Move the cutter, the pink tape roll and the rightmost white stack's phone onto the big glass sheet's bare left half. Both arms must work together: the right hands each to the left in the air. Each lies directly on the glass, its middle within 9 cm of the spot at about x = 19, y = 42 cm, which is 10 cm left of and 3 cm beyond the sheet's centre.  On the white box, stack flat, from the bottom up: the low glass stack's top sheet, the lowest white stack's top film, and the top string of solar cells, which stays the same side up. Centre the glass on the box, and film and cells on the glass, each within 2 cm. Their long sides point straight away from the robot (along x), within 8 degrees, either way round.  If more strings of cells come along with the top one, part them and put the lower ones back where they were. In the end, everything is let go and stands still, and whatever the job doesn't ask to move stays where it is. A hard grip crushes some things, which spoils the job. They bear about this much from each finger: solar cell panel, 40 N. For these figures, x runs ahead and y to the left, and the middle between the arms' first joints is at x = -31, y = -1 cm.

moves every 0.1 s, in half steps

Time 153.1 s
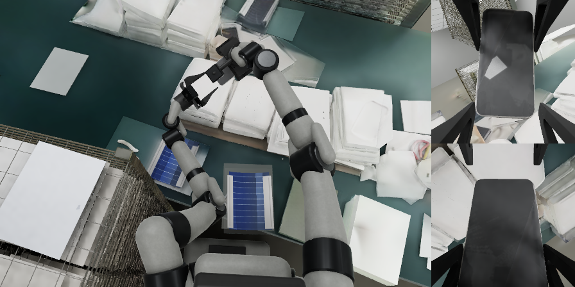C568 R516713409487591539441461571076e556669305 L499725403580484557559538429062e495726292

L504502498
L504500498
L504502498
L506502498
L506502498
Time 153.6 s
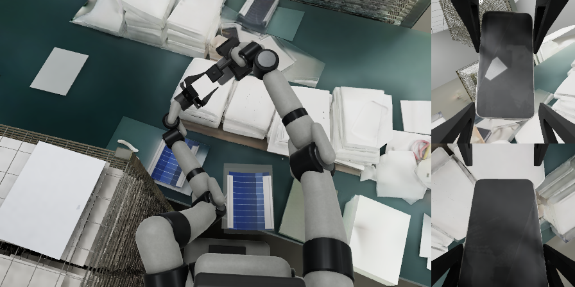C568 R516713409487591539441461571076e556669305 L500724402580484557558539429062e495726292

hold
hold
hold
hold
hold
hold
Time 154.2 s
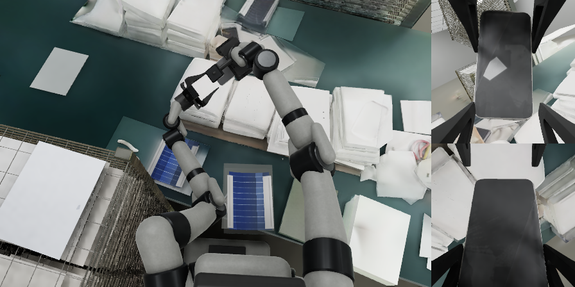C568 R516713409487591539441461571076e556669305 L500725402581484557558539429062e494726292

L505502508502500498528
L509504513506502496528
L509506519506504494516e449504514
L506494522508504495500e443496520
L503492520
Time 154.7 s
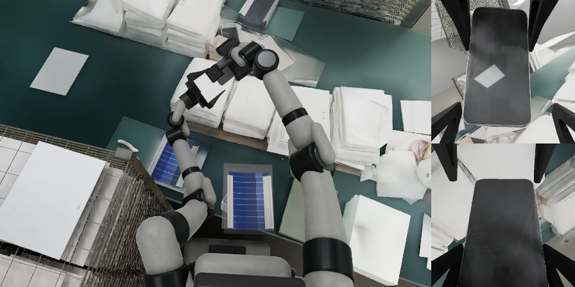C568 R516713409487591539441461571076e556669305 L504727405582478553557539428089e488727294

L505490518
L507486516
L511488513
L511490511
L509492511
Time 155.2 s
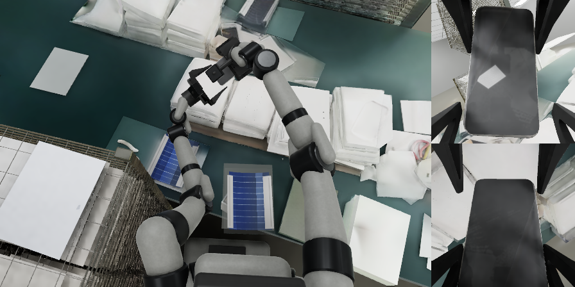C568 R516713409487591539441461571076e556669305 L506726407582478553558539428089e486725296

L507492510
L507492510
L507492510
L509492509
L507492510
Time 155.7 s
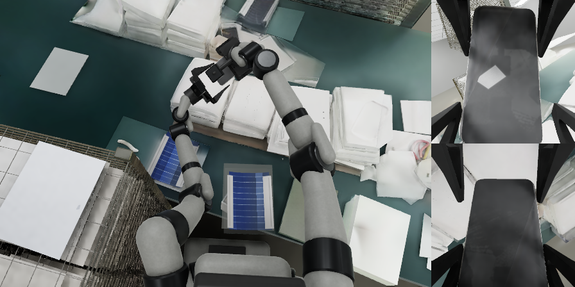C568 R516713409487591539441461571076e556669305 L508725409582477553558539428089e486723297

L507492510
L507492510
L507492510
L507492510
L505492508
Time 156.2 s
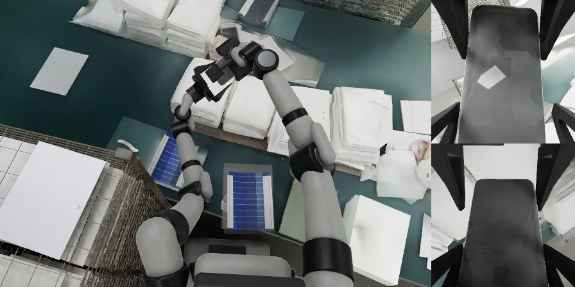C568 R516713409487591539441461571076e556669305 L510725410582478553558539428089e485722299

L505492508
L505494508
L502494506
L500494506
L498494504502498500460
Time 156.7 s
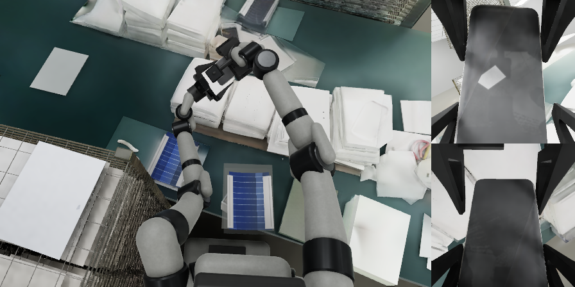C568 R516714409487591538441462571076e556669305 L511724411581477553558539428082e484721299

L498494504502498500460
L500494502500500502460
L500496502500500502460
L498496502500500502460
hold
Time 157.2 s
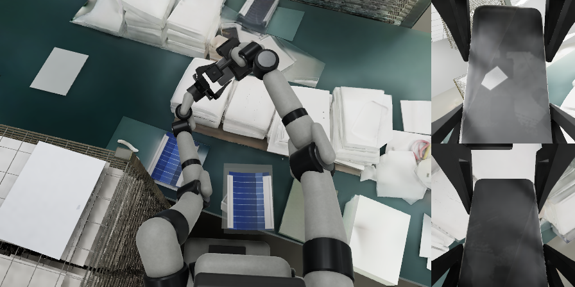C568 R516714409487592538441462571076e556669305 L510724411581478554558539429076e484721299

hold
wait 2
R500500500500500500515
R500500500500500500515
R500500500500500500514
L496494502
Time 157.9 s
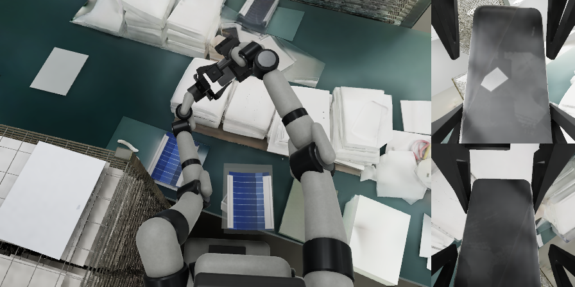C568 R516713409487591538441462571089e556669305 L511725411582479553557540428076e484721299

L496494502
L498494502
hold
R500498498 L498504502
R500494496 L498508504
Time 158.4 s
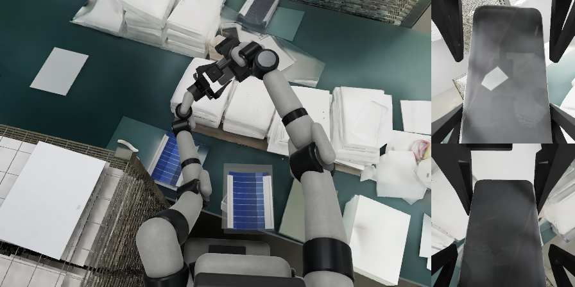C568 R515713409487591538442461571089e556668305 L511724411582478553557539428076e484720300

R504494496 L498510504
R504490496 L498508502
R508492495 L500504502
R506492494 L500504504
R506492496 L502504504
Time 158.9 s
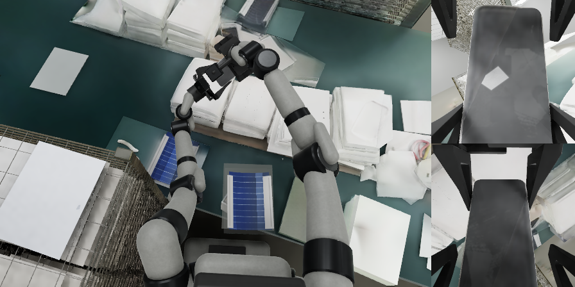C568 R515711408486591539442460571089e558668305 L511727412582478554558538428076e479717303

R506492496 L498504504
R506494494 L496502504
R506494494 L496506504
R508494493 L496504500500498500490
R506498496 L496504498
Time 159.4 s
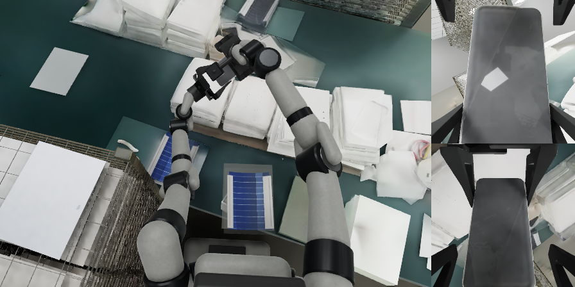C568 R515709408486591539442460571089e559667304 L510728413581479554558539428076e474714305

R504500498
R504502498
R502502496 L502504498
R504502496 L500504498
R504502498
hold
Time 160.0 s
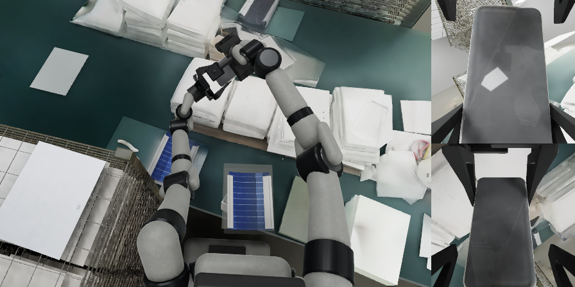C568 R516709407486591539442461571089e560667304 L510728413581479554558539428076e474714305

hold
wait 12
L494498504500496498490e500500500
L477498522494488494490e502500500
L453496541487476489490e504498502
L430500559479466481490e508496501
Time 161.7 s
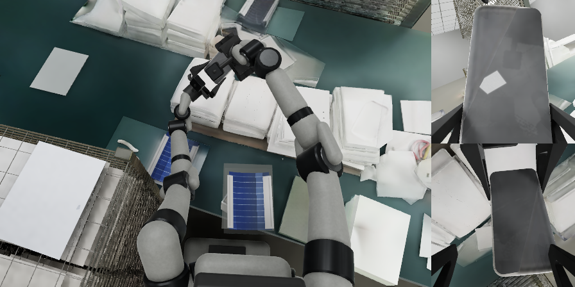C568 R516709407486591539442461571089e560667304 L503729418573478565568531434076e475714304

L406504567476454476490e510494501
L385516568470446474490e514494501
L364530562464440474490e518492503
L349552543460434473490e520490503
L349580519454432473490e518490501
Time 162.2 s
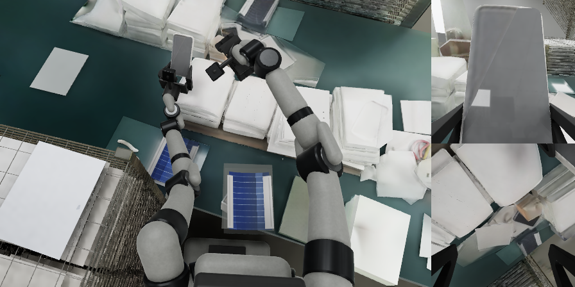C568 R516709407486591539442461571089e560667304 L471740431529491595596499471076e477713304

L353600488450432473490e518492501
L357612458446430478490e520492499
L373620429444434480490e520492499
L401622403443440482490e520492499
L424616385443446484490e520492499
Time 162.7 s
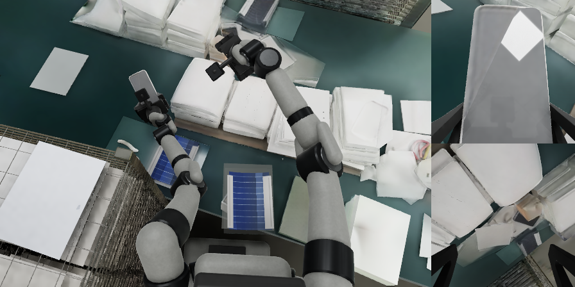C568 R516709407486591539442461571089e560667304 L432777411467546583588483545076e482712303

L447600379447452488490e518492499
L468578386451462489490e516492499
L483556403459472491490e514492499
L491532428472480494490e510494499
L495512462484488499490e506494502
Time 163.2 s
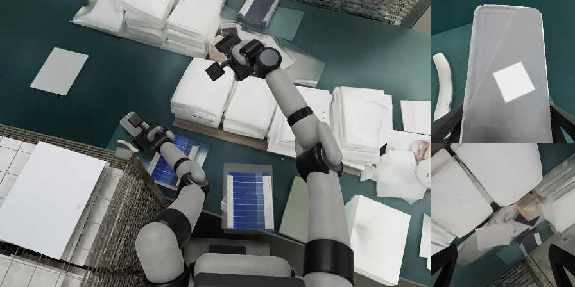C568 R516709407486591539442461571089e560667304 L425797384452574547570499572076e485712303

L499496492494496500490e502494502
L502490506
L503490510
L503492508
L502492506
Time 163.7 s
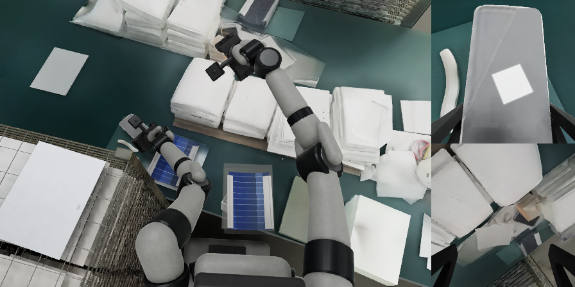C568 R516709407486591539442461571089e560667304 L425797383451574546569500573076e485712303

L502492506
L500494506
L500496504
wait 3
L496510496
L494522494
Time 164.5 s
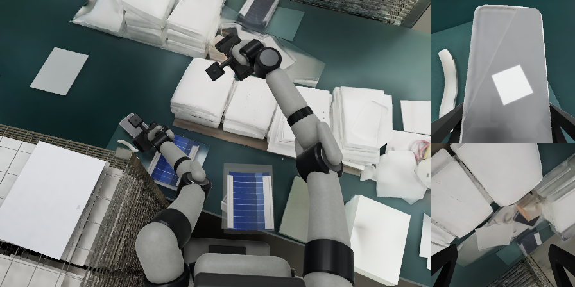C568 R516709407486591539442461571089e560667304 L426797384452575546569500572076e484711303

L493528490
L489524493
L491524493
L494522494
L494514496
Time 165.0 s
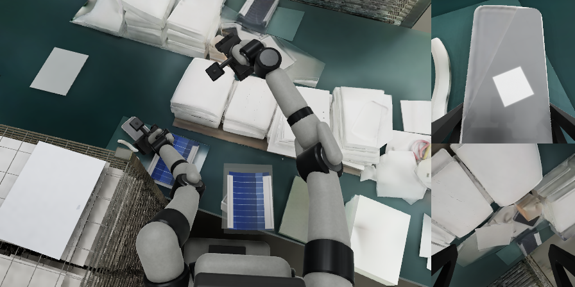C568 R516709407486591539442461571089e560667304 L426802383453576546569499572076e480714302

L492508497
L494506496
L496506496500500502514
L496504496500500502511
L496504498500500502510
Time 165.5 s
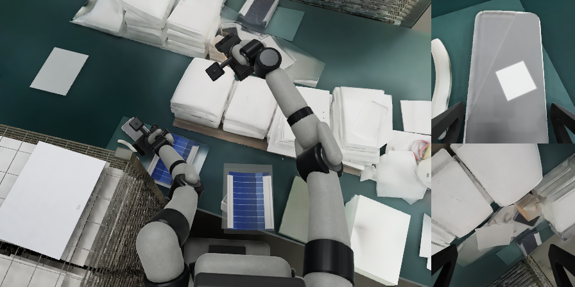C568 R516709407486591539442461571089e560667304 L425803383453575546569499572085e479714302

L498506496
L498506494
L500506496
L502492496
L504480494
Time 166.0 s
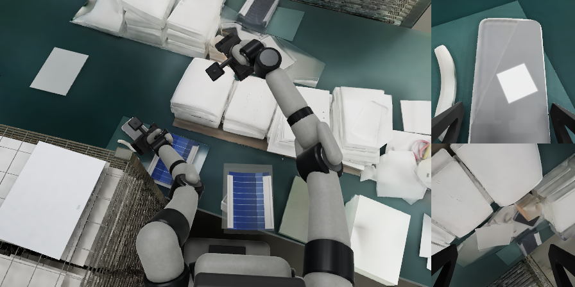C568 R516709407486591539442461571089e560667304 L424801383451574546569500572085e480714302

L508474495
L514472501
L512468503
L510468501
L510484499
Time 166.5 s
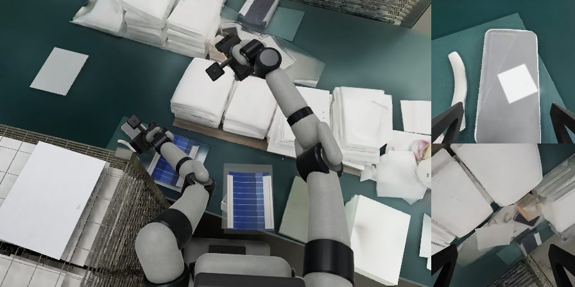C568 R516709407486591539442461571089e560667304 L424794382451574546569501573085e488711303

L508496501e502486504
L506502500e498490504
L504500504
L500496506
L500496504
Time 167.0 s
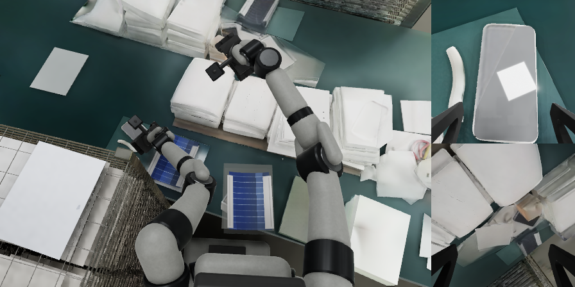C568 R516709407486591539442461571089e560667304 L426795381452575545569500573085e489709303

hold
hold
hold
hold
hold
L496488498496500500500e504494502
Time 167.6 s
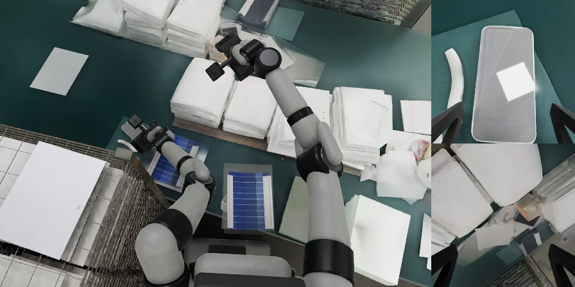C568 R516709407486591539442461571089e560667304 L425794382452575546569501572085e489708303

L487458489486502503500e516478505
L476424472474502506500e531458508
L477404456470498504500e539446509
L482412445472494502500e536448505
L493444452480492499500e526466502
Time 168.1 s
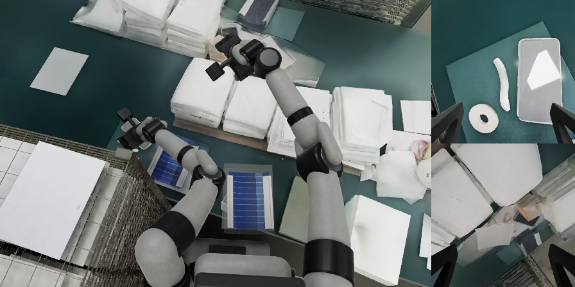C568 R516709407486591539442461571089e560667304 L419777373447580530568518571085e495700305

L504480476490496497500e512486499
L509504487496498496500
L505508492
L503508492
L501508492
L501508492
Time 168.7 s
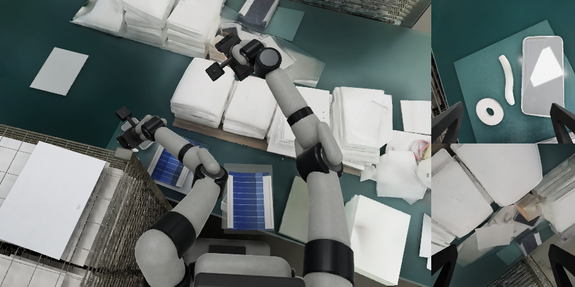C568 R516709407486591539442461571089e560667304 L419773371448581527567520571085e496698305

L501506492
L502506494
L502504496
L502504498
hold
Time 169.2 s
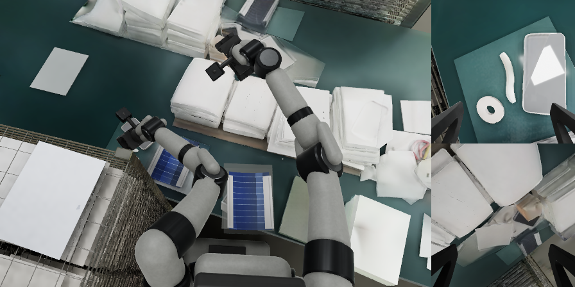C568 R516709407486591539442461571089e560667304 L419774371448581526567520571085e496698305

hold
hold
hold
hold
hold
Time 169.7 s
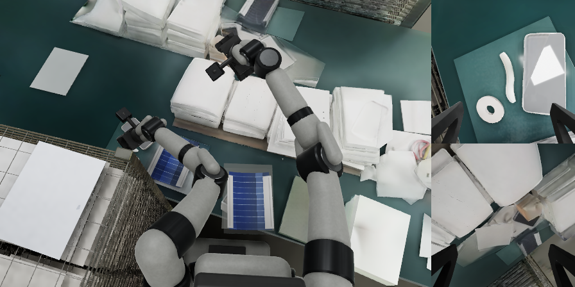C568 R516709407486591539442461571089e560667304 L419774371448581526567520571085e496698305

hold
hold
hold
hold
hold
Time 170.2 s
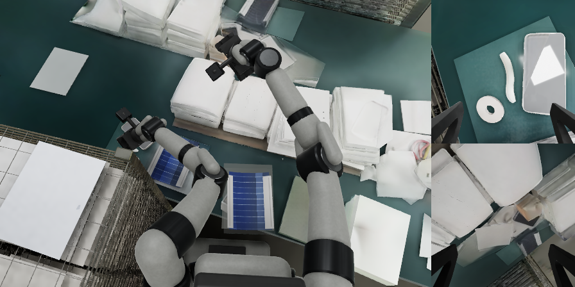C568 R516709407486591539442461571089e560667304 L419774370448581526567520571085e496698305

done
